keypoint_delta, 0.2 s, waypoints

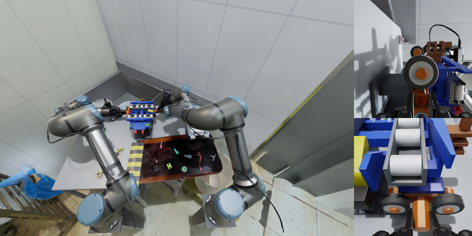R -142 850 770, -73 68 -5, -7 0 100, 23. L -405 855 756, 100 1 4, 1 -100 0, 22. Camera 951, 2 77 63, 100 -2 0

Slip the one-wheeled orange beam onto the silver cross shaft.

R500500500499500522502500477 L506499501499522499500478499
